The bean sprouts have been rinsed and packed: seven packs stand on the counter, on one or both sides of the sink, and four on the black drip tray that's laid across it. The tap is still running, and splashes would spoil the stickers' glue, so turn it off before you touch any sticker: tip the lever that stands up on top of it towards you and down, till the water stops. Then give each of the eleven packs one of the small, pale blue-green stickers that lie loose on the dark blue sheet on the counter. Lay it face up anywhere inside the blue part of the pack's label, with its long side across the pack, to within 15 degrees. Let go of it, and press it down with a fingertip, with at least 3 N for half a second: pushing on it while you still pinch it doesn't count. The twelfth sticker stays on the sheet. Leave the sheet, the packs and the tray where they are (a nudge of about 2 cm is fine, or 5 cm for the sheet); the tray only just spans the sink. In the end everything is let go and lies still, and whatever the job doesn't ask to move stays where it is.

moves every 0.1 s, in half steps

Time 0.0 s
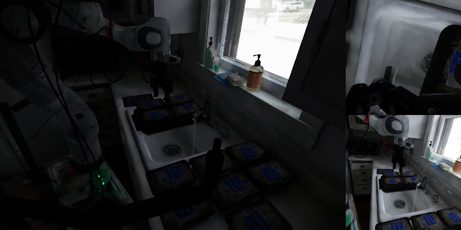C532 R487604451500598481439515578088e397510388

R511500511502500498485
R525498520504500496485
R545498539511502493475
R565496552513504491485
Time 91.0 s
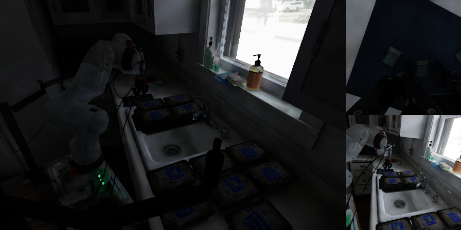C532 R440664575501600499427500432037e433552465

R498510506
R500510506
R498510506
R498514504
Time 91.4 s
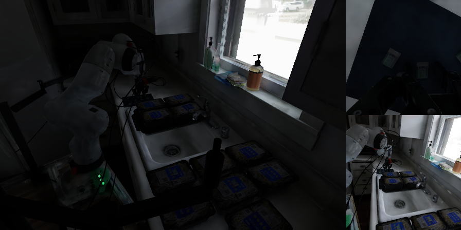C532 R440665575500600499427499432037e433553466

R498514504
R498518502
R498518502500500500500
R498518502
R498518502
R498518502
R498518502500500500463
R498518502500500500463
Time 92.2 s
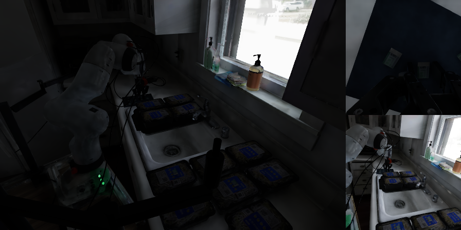C532 R440665575501600499427500432027e433553466

R496518502500500500467
R492520497500500502478
R492520497500500502484
R492520497500500502484
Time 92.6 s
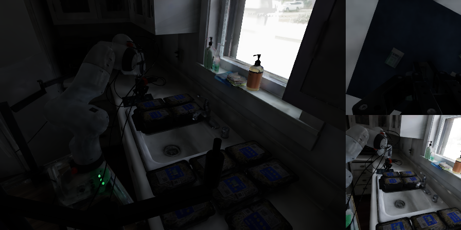C532 R441665576501600499427500432016e433553466

R492520497500500502484
R492520497
R492520497
R492520497
R494504494
R499490492
R507474480502502500490
R516458469
R529438452502504500490
R540422437502506500490
R552406415502506500490
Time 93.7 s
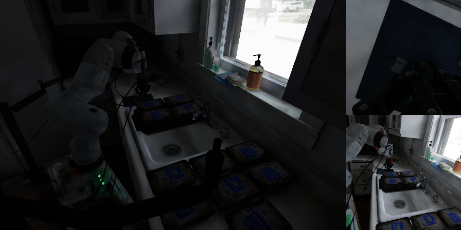C532 R446660573502600499425501434016e434548462

R557396396500506500490
R560394382500506502490
R559398372
R551410375502502504490
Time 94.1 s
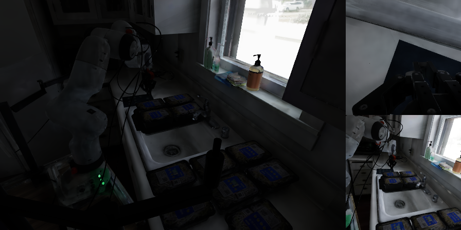C532 R458648561504600499422503437016e436537453

R540422382
R531434392502500504490
R527442400
R529446404504500504490
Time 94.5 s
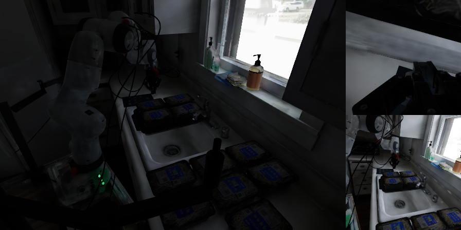C532 R467640548505600498421502439016e436528443

R530446406
R534448406504500504490
R536448406
R536450408504500502490
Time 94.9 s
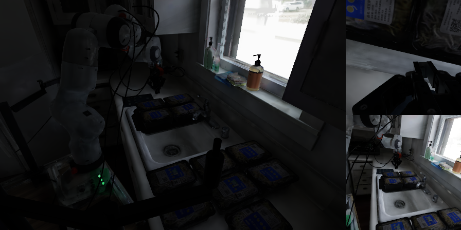C532 R474634539504600498420502440016e435523436

R536452406
R537454404504500502490
R537456404
R539458404504500502490
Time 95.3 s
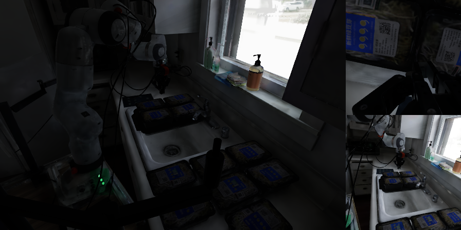C532 R484629527505600498419503442016e433518428

R539460404504502502490
R536462406
R534466406
R535466404504500502490
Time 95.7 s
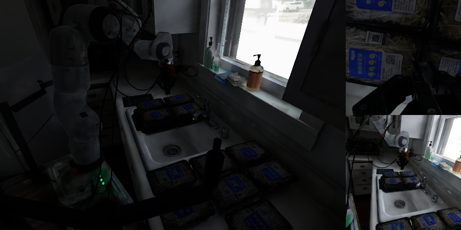C532 R492625517506600498418503444016e432516423

R534468406
R534470406504500502490
R534470408504500502490
R534472408504502502490
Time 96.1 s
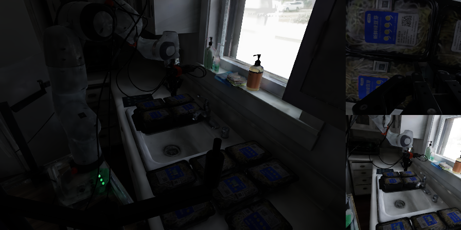C532 R503622504507600497416504445016e430513417

R534474410
R534476410
R532476412504500502490
R534478412
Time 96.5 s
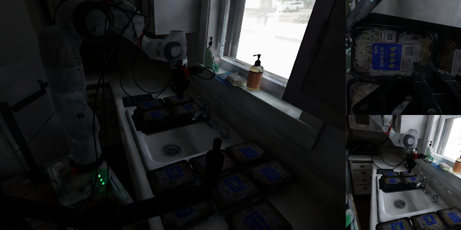C532 R511620493507600497415504447016e429512414

R532480412506500502490
R532482414506500502490
R534484414506500502490
R534484416506500502490
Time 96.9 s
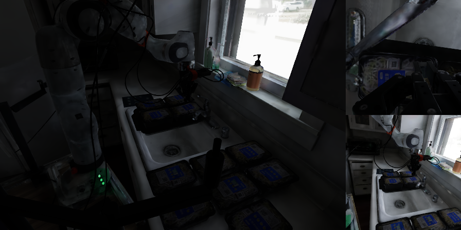C532 R520619481507600496414504449016e429512411

R533486420506500502490
R535488420506500502490
R535490422506500502490
R537490424508500501490
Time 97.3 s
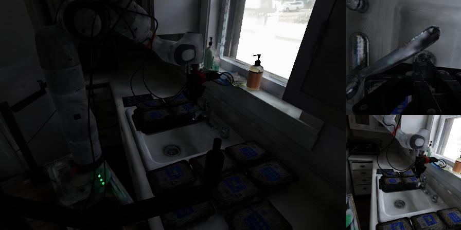C532 R529618467507600495413504451016e430512408

R539490426508500501490
R543492427508500501490
R547492431508500501490
R551494433508500499490
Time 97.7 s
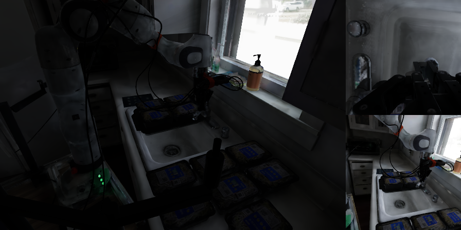C532 R536618454507600495412504453016e432512407

R556498436508500499490
R558500440508500499490
R560504440508500499490
R562506440508500499490
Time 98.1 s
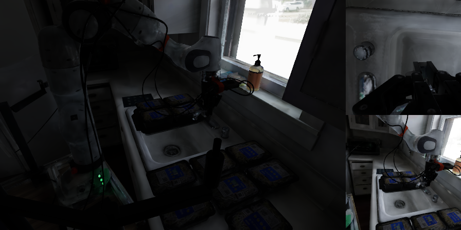C532 R544618444507600495411504455016e434512406

R564506440508500499490
R564506438510500499490
R566508438510500499490
R566508438508500499490
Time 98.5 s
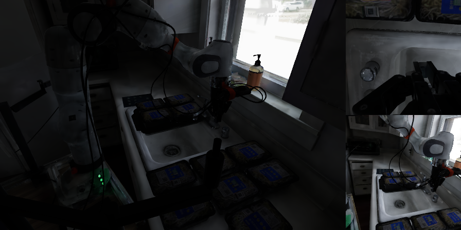C532 R552620433508600495410505457016e439514405

R566510438508500499490
R568510440508500497490
R568510440508500497490
R568512438508500497490
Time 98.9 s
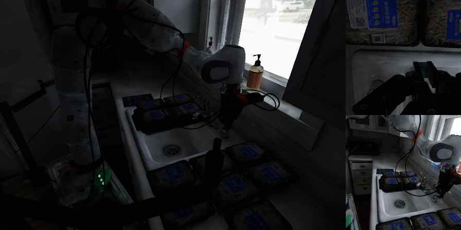C532 R562623420508600495409505459016e446517405

R568514438508500497490
R570514439508500497490
R570516439508500499490
R572516437508500499490
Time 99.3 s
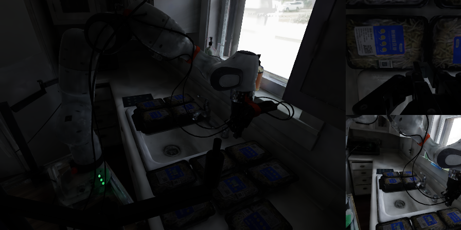C532 R571626410508600495408506461016e453521404

R570518439508500499490
R570518437508500499490
R568520436508500499490
R566520436508500499490
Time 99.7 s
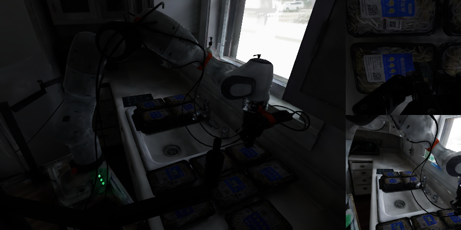C532 R580629399509599495408507462016e461526403

R566522436508500501490
R566524438508500501490
R564522440508500501490
R549514461508498501490
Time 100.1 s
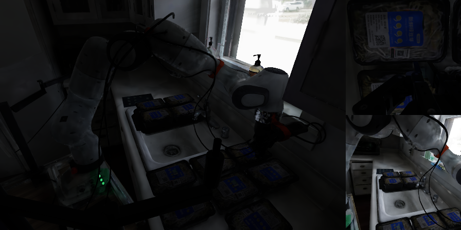C532 R588634388509599495407506464016e469532401

R544514467508498501490
R540512475508498501490
R536510476510500499490
R532508476510500499490
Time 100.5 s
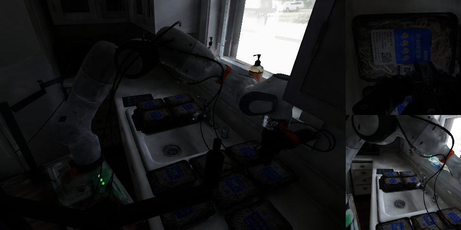C532 R593637383509599495406506465016e474537399

R523504484510498499490
R519502489510498499490
R516502495510498499490
R514502495510498501490
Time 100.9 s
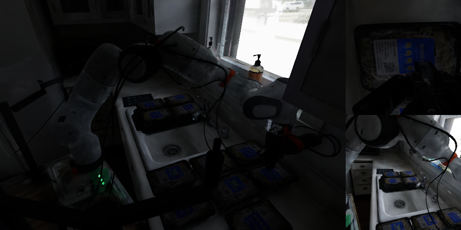C532 R596639380509599495406506466016e476540398

R514504495510498501490
R515506493510498499490
R515506493510498499490
R512502497510498499490
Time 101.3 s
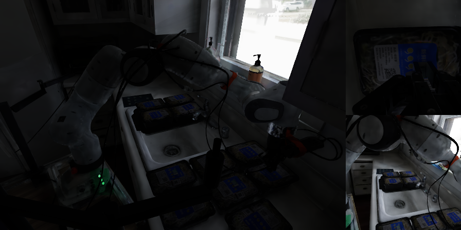C532 R597641379508600495406506466016e477542398

R510496501510496499490
R508492503510496499490
R506490504510496499490
R504490504510498499490
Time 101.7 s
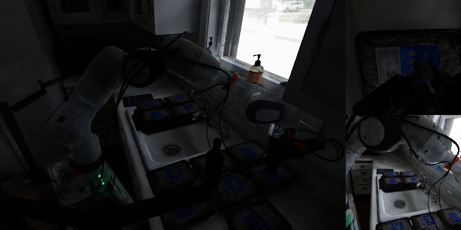C532 R598642378508600495406506466016e478543397

R502492504510498499490
R502492504508498499490
R500494504506498500490
R500496504
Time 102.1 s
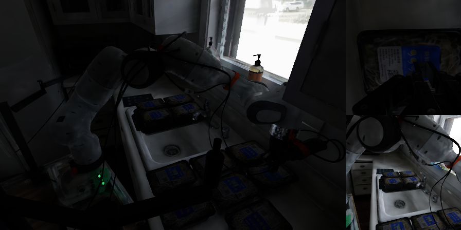C532 R598641378509600498406508466016e478543396

R498498504
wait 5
R500506498
R502512496
R504518494500502500490
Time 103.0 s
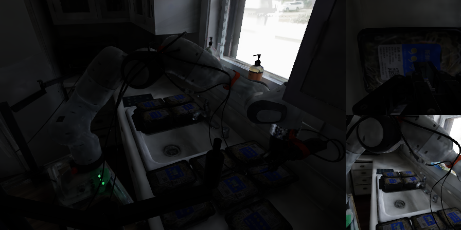C532 R598641379508600499407508465016e478543396

R505524492
R506522494
R508520497
R510514499
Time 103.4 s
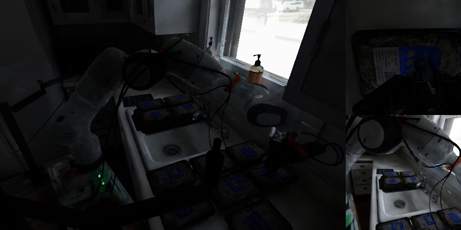C532 R597644378507600499406506466016e479544396

R512512499
R512508499
R514508499
R514506499498502494514
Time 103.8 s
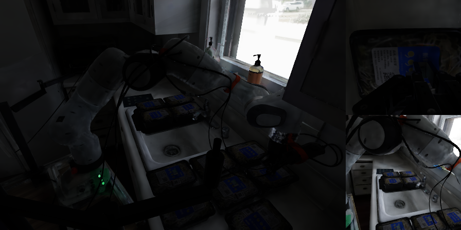C532 R597644378507600499406506466016e479545396

R514504499498502494511
R514496499498502494511
R512490499
R508486499
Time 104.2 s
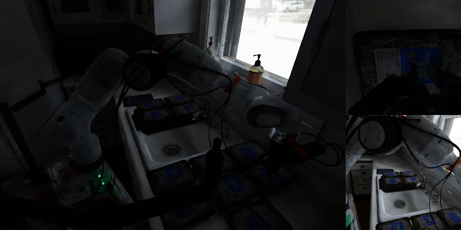C532 R598644378508600499406507466027e479545396

R506484498
R504486498500502498473
R502490496500502498473
R500498496500502500477
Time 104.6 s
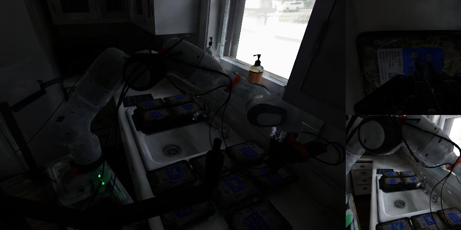C532 R599643378509600499406508466012e479545396

R498506498500502500488
R500510500
R500514500
R500518500
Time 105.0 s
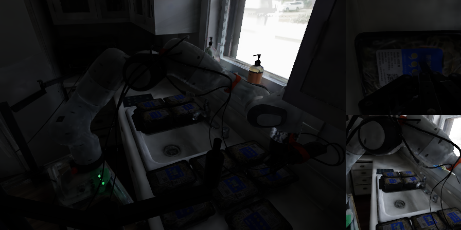C532 R599644378508600499406507466000e479545396

R500518500
R502518500
R504516500
R504518500
R504522500
R504524500
R504524500
R504524500
R504524500
R504524500
R504524500
R504524500
R504524500
R504524500
R504524500
R498504502
R494482506500500500500
R483470521
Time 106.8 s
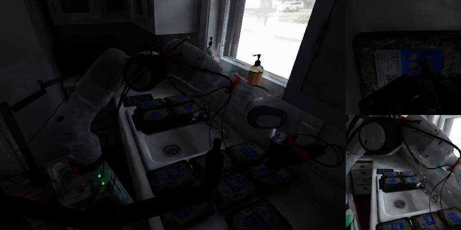C532 R598645378508600499406507466000e479545396

R472458534
R454450551500498502500
R436446564
R423448569498498504500
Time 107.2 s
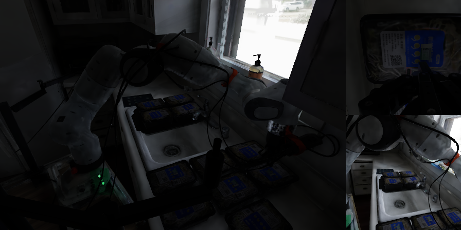C532 R597639386509600501407509464000e476540398

R413452570
R409458568494500504500
R407462564494500502500
R409464564494500500514
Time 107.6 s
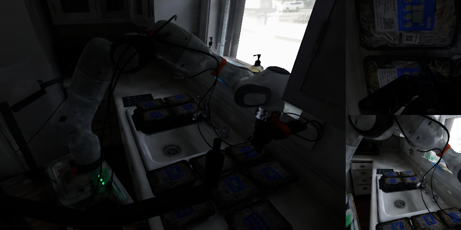C532 R589633396507600502408507462000e470533401

R412466562494500500506
R414468560494500498500
R416470560492500497500
R418472563492502497500
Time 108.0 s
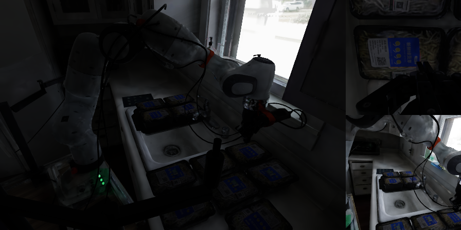C532 R578628409506600502409506460006e461525403

R420474561494502498500
R420474561494500496507
R420476559494500496507
R422476559494500496505
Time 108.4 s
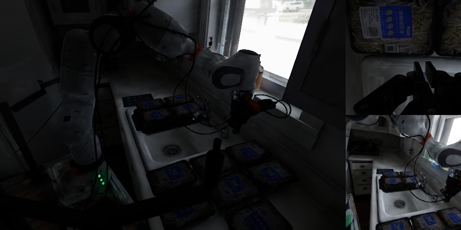C532 R570625419506600502409506459013e454521405

R422478561494500496500
R422480561494500496500
R424480559494500496500
R424482557494502496507
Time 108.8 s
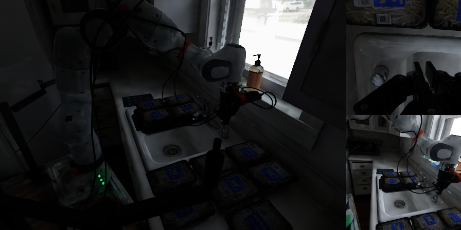C532 R560622432505600502410505457015e446517406

R426482557494502496507
R426484557494500496500
R426486557494500496500
R426488557494500496500
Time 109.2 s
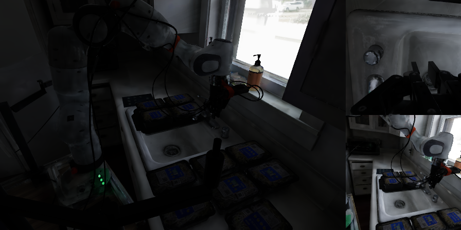C532 R551620444505600502411505455021e440515407

R428488555494500496500
R428490555494500496507
R428490555494502498507
R430490555494502498500
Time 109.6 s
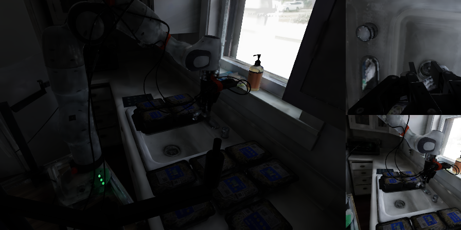C532 R541619456504600502411505454028e436513408

R430492555494502498500
R428494553494500498500
R428496551494500498500
R428496551492500497507
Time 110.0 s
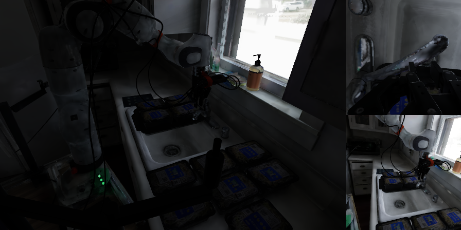C532 R532619468504600502412504452029e433512409

R428496551492500497507
R430498551492500495505
R432500552494502496500
R432502552494502496500
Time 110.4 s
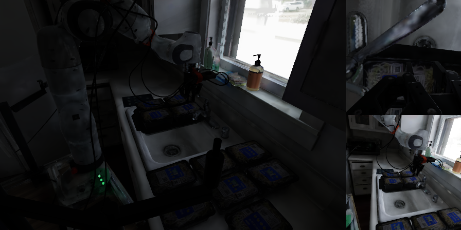C532 R523619479503600502413504451035e431512410

R435502550494502496500
R436504552494500496500
R438506552494500496500
R440508552494500496500
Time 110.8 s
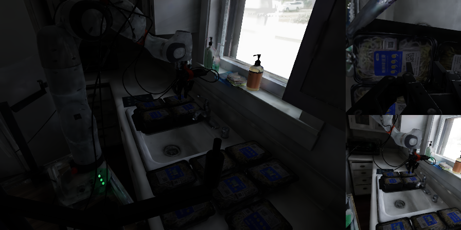C532 R513619490503600502414503449035e429512412

R442510554494500496500
R444514556494500496500
R448518559494502496500
R450520561494502496500
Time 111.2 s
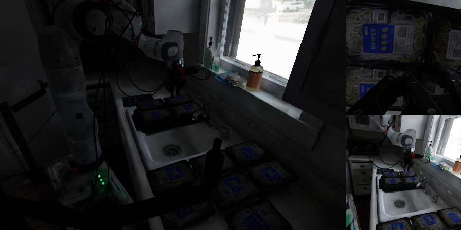C532 R502621500502600501415502448035e428512414

R453520567496500496500
R457520571
R459520573
R461522576496500494500
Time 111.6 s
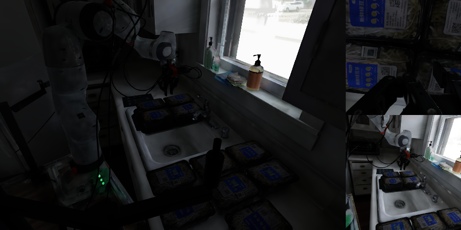C532 R493623510501600500416501446035e429514418

R463524576496500494500
R463526578
R461528580498500496500
R461528580
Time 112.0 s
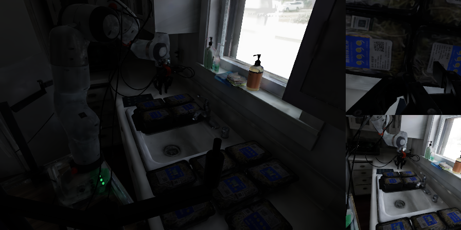C532 R484627521501600500417500445035e431516423

R461530580
R462530582498500494500
R462530582498500494500
R460532582
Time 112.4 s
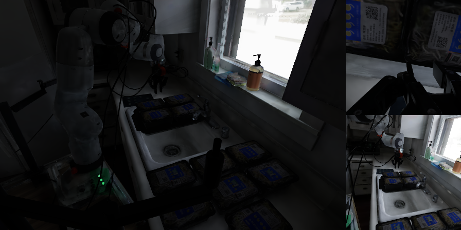C532 R475630532500600500417500444035e434519430

R460534582498500494500
R460536582
R460536582498500494500
R460538582498500496500
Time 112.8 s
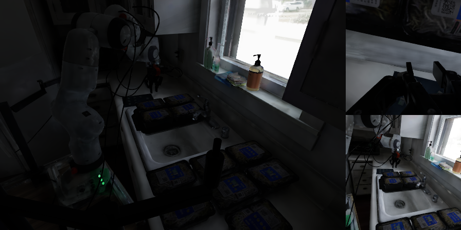C532 R467635543500600500418500442035e435524437

R461538580
R461540580498500496500
R461542580498500494500
R461542578498500494500
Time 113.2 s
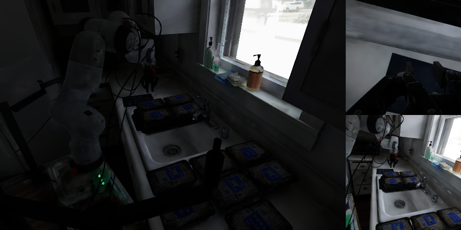C532 R459640554499600501419500441035e437530445

R459542577496500494500
R459544577496500494500
R459544577496500494500
R459546577496500494500
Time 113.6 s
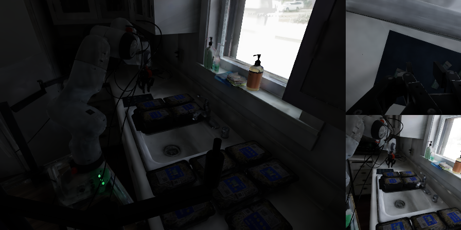C532 R451645565498600501420499439035e436537453

R461548578496500494500
R461550578496500494500
R465552574496500494500
R471550568497500492500
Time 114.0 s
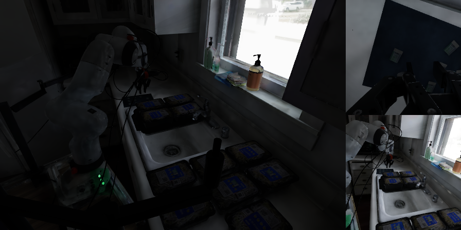C532 R442652575497600501422498438035e435546461

R478544559497500492500
R485538551497500492500
R491532542499502490500
R498524532499502490500
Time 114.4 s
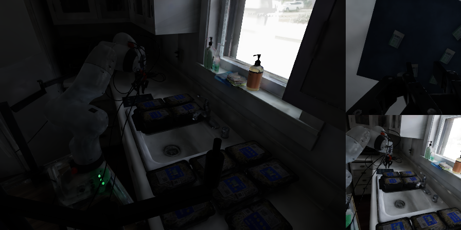C532 R438656581496600501422497437035e434554466

R502522524497502490500
R505520518497502490500
R505520516497502490500
R503520516497502488500
